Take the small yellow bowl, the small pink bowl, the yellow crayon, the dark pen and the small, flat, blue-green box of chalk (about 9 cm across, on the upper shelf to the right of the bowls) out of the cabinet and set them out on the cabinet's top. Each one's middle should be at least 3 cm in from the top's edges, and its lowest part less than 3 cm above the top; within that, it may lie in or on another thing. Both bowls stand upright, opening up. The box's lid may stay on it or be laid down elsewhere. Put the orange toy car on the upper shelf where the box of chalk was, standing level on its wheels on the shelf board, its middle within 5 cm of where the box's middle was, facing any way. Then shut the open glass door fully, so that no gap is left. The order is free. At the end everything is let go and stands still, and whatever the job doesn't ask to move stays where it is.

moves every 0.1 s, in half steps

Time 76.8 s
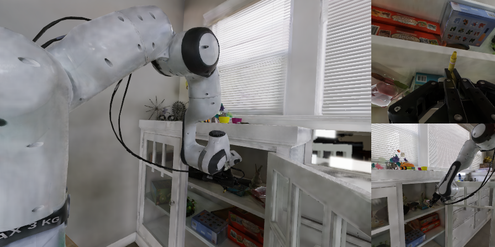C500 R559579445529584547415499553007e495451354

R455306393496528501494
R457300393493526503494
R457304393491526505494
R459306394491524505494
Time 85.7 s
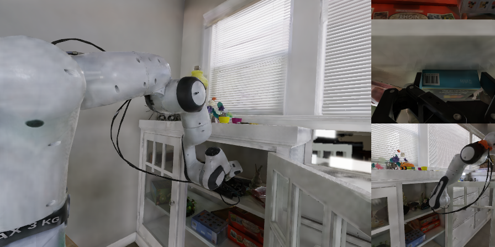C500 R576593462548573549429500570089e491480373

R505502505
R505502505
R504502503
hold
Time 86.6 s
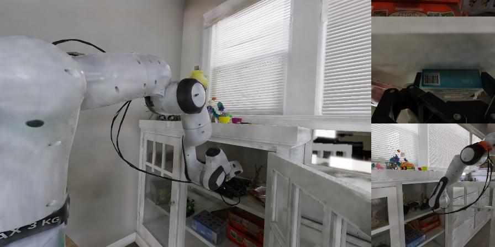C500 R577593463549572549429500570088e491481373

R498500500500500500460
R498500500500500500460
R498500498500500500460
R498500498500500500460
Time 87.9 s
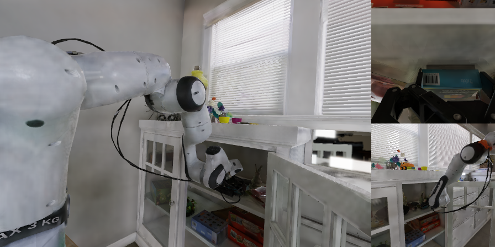C500 R577590463549572549429500571085e491477373

R423404428
R393398403497498506490
R374382394495498507490
R364366390494496509490
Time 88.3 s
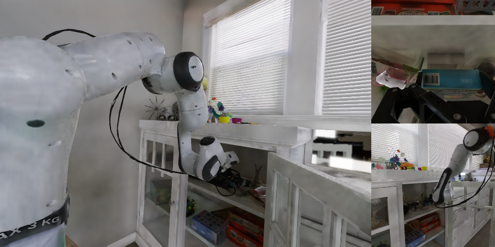C500 R568578454549572549429500571085e487460369

R365350396492494509490
R367340398492494511490
R373336397492494509490
R376338394492494511490
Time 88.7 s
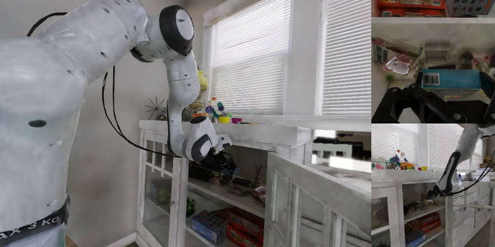C500 R554557443546574549428499570085e477437358

R385342387492494509490
R394344381493496507490
R413350368495498505490
R429356356496500501490
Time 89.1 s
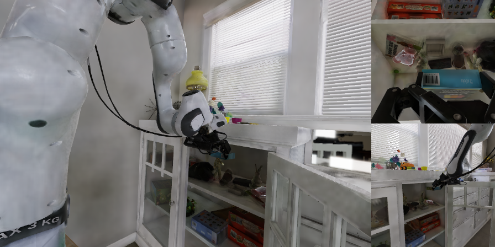C500 R544536429544576548429498570085e463419340

R457362347498504498490
R478366342499508494490
R498360358501508492490
R511352374502508490490
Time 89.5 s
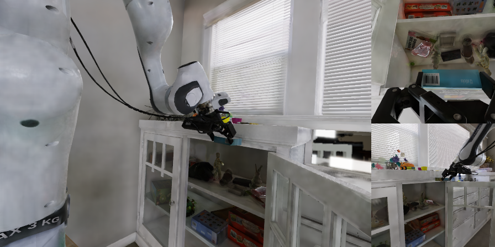C500 R544516410549574546434497575085e448411319

R530344406502506490490
R547340427500504490490
R578356456498504489490
R609372480495506491490
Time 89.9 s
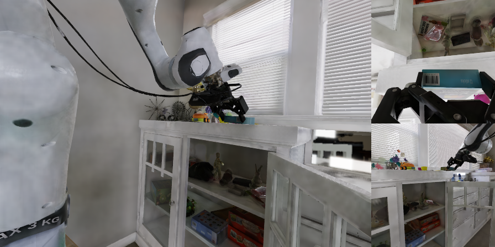C500 R552494400554571546439495579085e437410307

R641406506493508493490
R664438526490510496490
R674476541488508498490
R676502552488508500490
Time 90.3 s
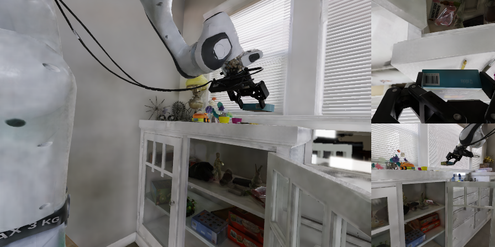C500 R571483401557571542444496583085e444410312

R655528555490506498490
R633542551490506498490
R599552541492502499490
R574552533
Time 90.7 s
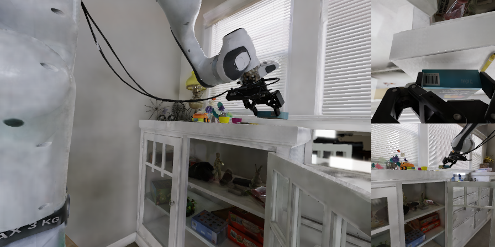C500 R587490407557573537447498585085e458413324

R549544520
R534536514
R523518510499498494490
R517504509499496494490
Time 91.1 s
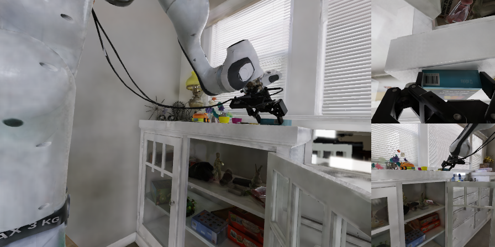C500 R591496408557573536448498585085e463415328

R513496506499496496490
R511496506
R511496506499496496490
R511496506499496496490
R511496506499496496490
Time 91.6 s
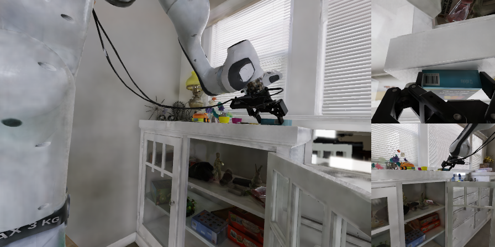C500 R592496408557573537448498585085e464415329

R509496506
R506496503
hold
hold
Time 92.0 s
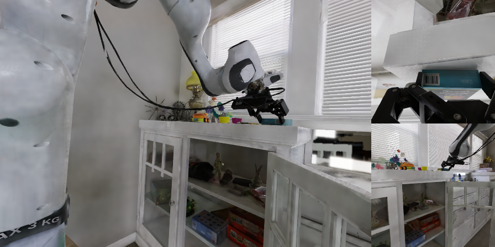C500 R593496409558573537447500585085e465416329

hold
hold
hold
R498500500500500500514
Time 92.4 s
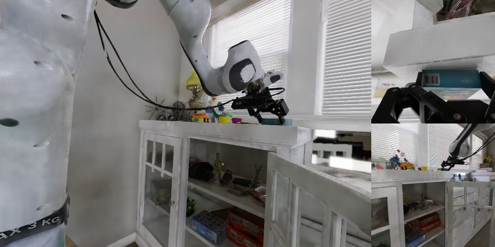C500 R593496409558572537447500585085e465416329

hold
hold
hold
hold
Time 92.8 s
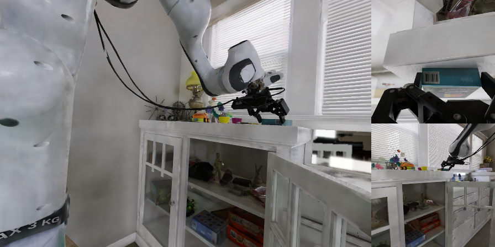C500 R593496409558572537447500585089e465416329

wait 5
R494490497
R491478494
R484454489
R474434484
R435446479498496502500
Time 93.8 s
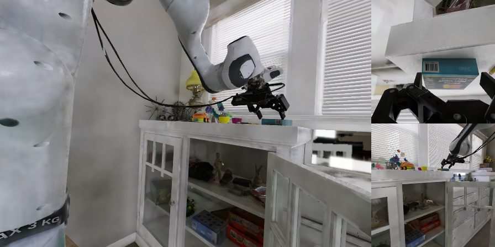C500 R593490409559571538446500584089e462415327

R399466475495494505500
R367522482495490507500
R348568489494488509500
R356610502494488509500
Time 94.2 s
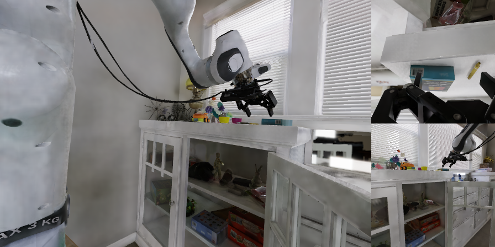C500 R578492408556573540441501581089e455412322

R372632511495488507500
R407648525495490507500
R435654536495492505500
R469658552497494504500
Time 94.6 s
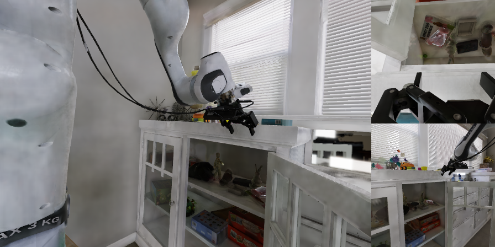C500 R563512412551576541436502576089e456413325

R491662563499496504500
R505662576502498502500
R514660586504498501500
R522656595
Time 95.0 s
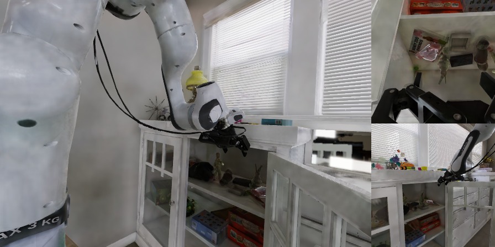C500 R560536421548577542433501574089e468420339

R525654602506498499500
R531650607506498499500e590622619
R534648611509498497500
R537646618509496495500
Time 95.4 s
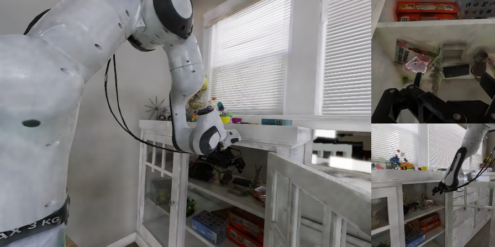C500 R562557434547576545432499573089e479436355

R541644620507494493500
R549634618505494493500
R555622619505494493500
R559596609505496493500
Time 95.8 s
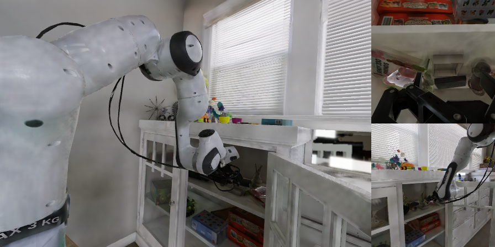C500 R566576448547574548429499571089e487454366

R561574597505498493500
R547546569503498494500
R533526546
R520514528
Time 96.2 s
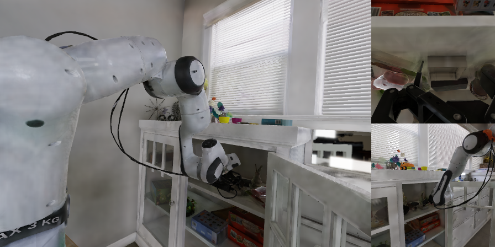C500 R572583457548572550429499570089e490467371

R511506516
R508506512
R505506507
R503506505
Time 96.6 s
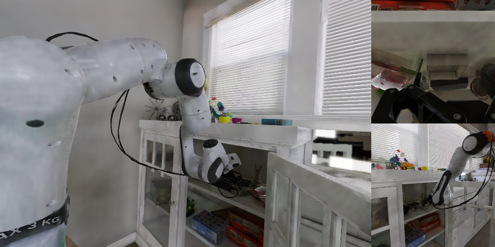C500 R573583458548572550429499570089e490468371

R502506502
R500504502
R500504500
hold
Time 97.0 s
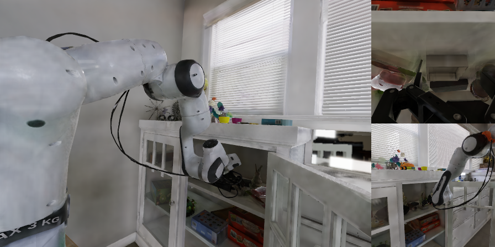C500 R573584459548572550429500570089e490469371

hold
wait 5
R507514505
R512526510500502500500
R514532513
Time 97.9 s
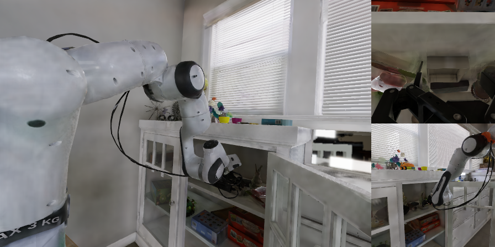C500 R573585459548573549429500570089e490470372

R516534515
R515532517
R515528517
R516524515
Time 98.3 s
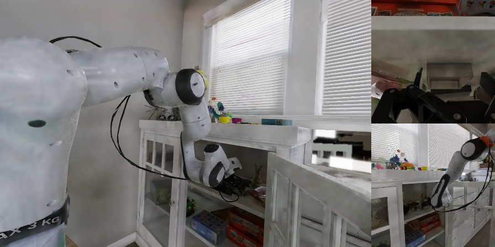C500 R575590460548573549429500570089e490475373

R514522514
R514520513
R512520512
R512518510
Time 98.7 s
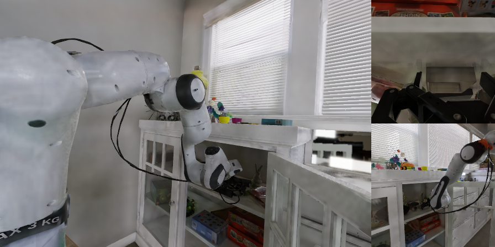C500 R576592462549573549429500570089e491478373

R509512508
R507508505
R506504503
R504502501
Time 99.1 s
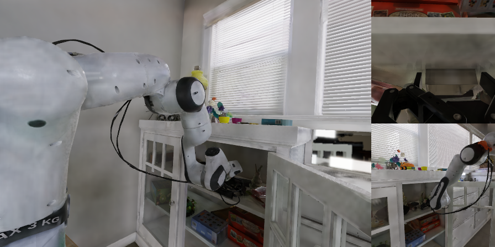C500 R577593463549572549429500570089e491480374

R504502501
R504502501
hold
hold
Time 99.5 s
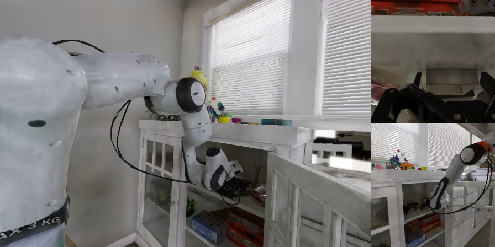C500 R577593463549572549429500570089e491481374

hold
hold
hold
hold
R500500500502502502460
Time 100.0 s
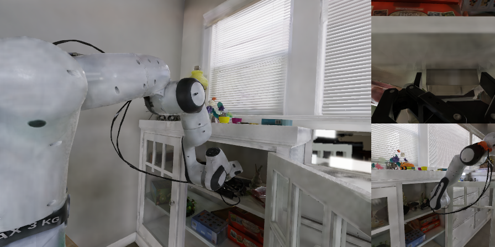C500 R577593463549572549429500571088e491481374

R500500498500502502460
R498500500500500502460
R498500500500500500460
R498500498500500500460
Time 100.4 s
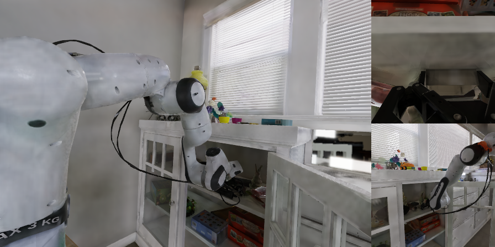C500 R577593463549572549429500571078e491481374

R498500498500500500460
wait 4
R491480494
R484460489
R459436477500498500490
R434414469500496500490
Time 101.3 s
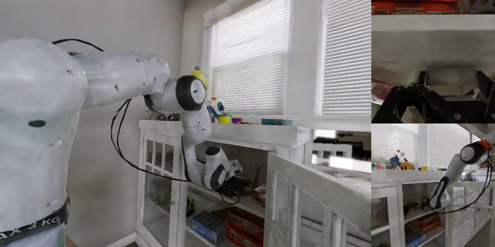C500 R576591462549572549429500571078e490477373

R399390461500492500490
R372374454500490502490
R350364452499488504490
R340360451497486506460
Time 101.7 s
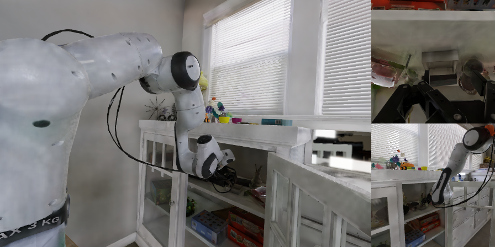C500 R563576460547571552427498568063e485460371

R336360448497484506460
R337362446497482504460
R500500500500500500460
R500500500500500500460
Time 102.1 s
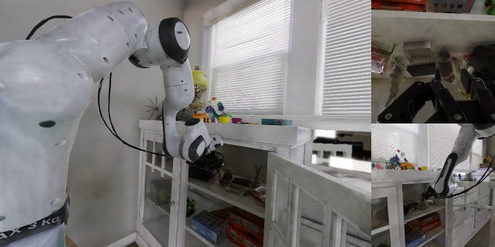C500 R547561458543572554424496565032e477443366

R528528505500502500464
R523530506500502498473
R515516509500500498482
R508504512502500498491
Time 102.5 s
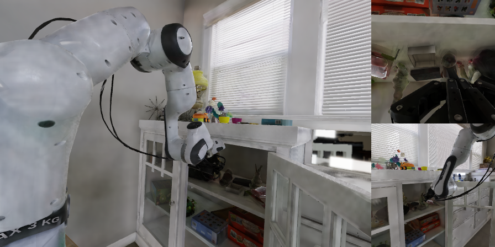C500 R550565457543573553425497566000e478446367

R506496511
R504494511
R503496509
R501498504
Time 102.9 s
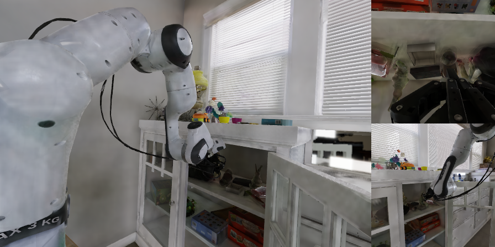C500 R550565458544572553425497566000e478446367

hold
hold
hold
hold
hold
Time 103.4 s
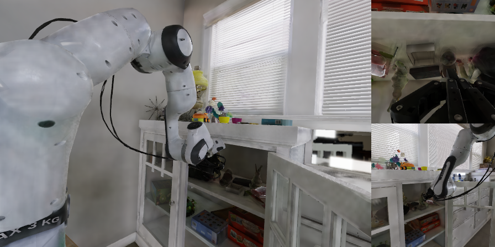C500 R550565459543572554425496566000e478447367

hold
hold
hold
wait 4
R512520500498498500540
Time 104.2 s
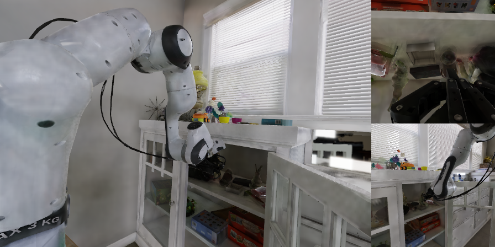C500 R550565458544572554425496566002e479447367

R524540502498498500540
R548568506498496500540
R567588511500494500540
R588592521500492498540
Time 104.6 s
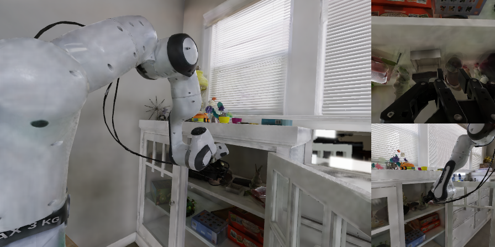C500 R556573458543573554424496565034e484454368

R601590525499490496540
R598568531494488497540
R589548535488486498540
R559526534490490500533
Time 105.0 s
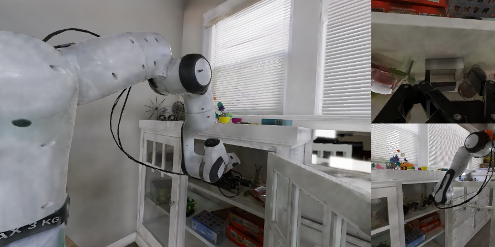C500 R569583459541573554422498562069e494466366

R533510530492492499524
R510504524494494499515
R497506518496494501507
R494508511496496501500
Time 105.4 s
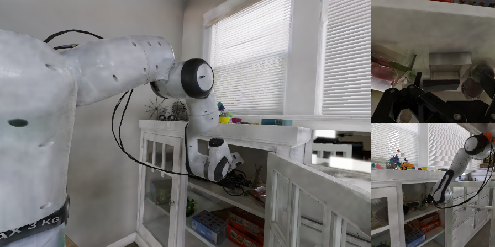C500 R572583462541573554421499561088e496469366

R495508507494496501500
R497506504
R500504502
hold
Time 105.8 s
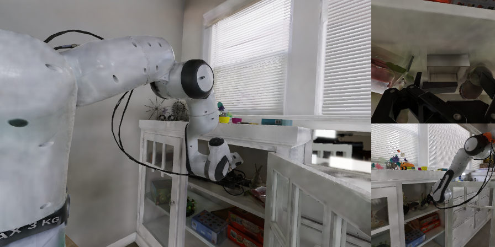C500 R572584463540575553420500560088e496469366

hold
hold
hold
hold
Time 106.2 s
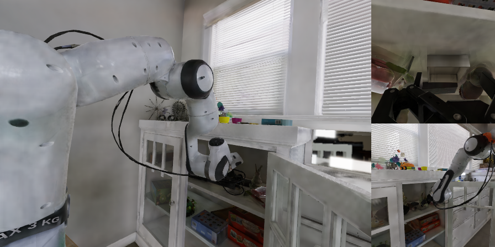C500 R572584462540575553420501560088e496469366

hold
hold
hold
hold
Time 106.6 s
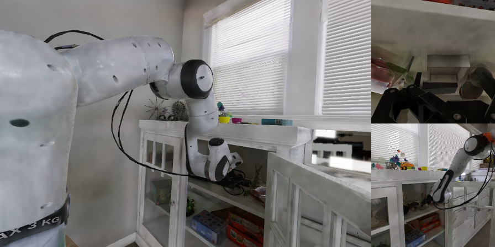C500 R572584462540575553420501560088e495469366

R507514509
R513526516
R515532519
R517534521
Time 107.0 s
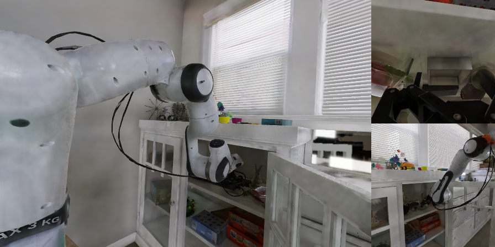C500 R573587464540575552420501560088e496472367

R515532521
R515528521
R513524518
R513520516
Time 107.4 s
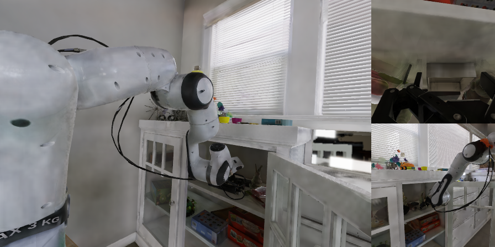C500 R575591466540575552420501560088e496477368

R511518516
R512518514
R510518514
R508512512
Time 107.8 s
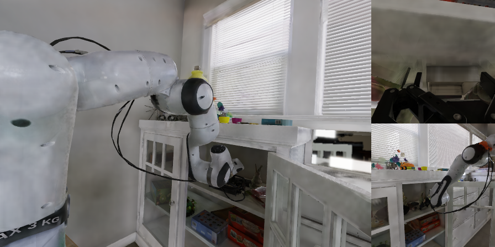C500 R576593467540575552420501560088e496481368

R507508509
R505504507
R503502505
hold
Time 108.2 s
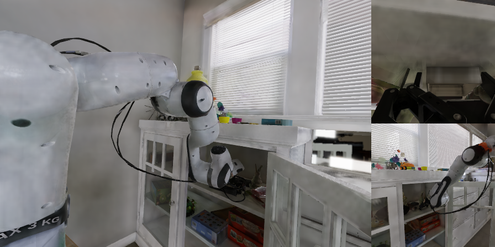C500 R576593468540575552420501560088e496482369

hold
hold
hold
hold
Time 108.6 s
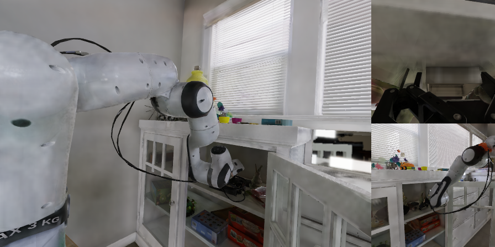C500 R576594468540575552420501560088e496483369

hold
hold
hold
R503500496
R503500496502500500460
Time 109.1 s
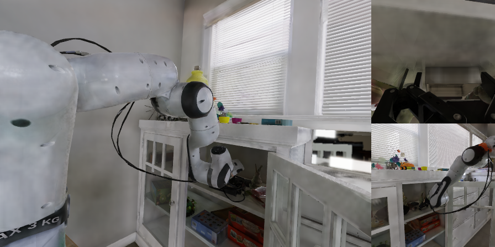C500 R576594468540575553420500560087e497483369

R500500498500498500460
R500500498500498500460
R498500500500498500460
R498500500500498500460
